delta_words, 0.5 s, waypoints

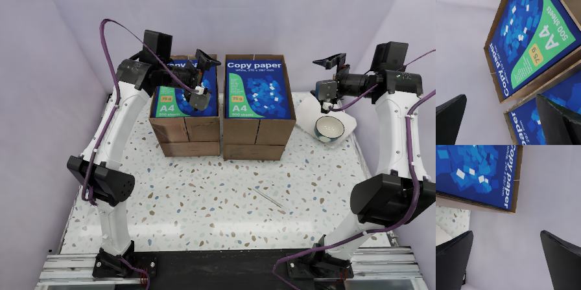R 277 493 545, -75 38 54, -11 -88 46, 87. L -21 485 540, 89 40 21, -30 87 -38, 87. Camera 851, -1 84 54, 100 2 0

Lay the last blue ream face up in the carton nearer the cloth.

R right 18 up 36 near 42 tipaway 2 cw 4 tipright 1 L left 16 up 32 near 42 tipaway 0 close 1
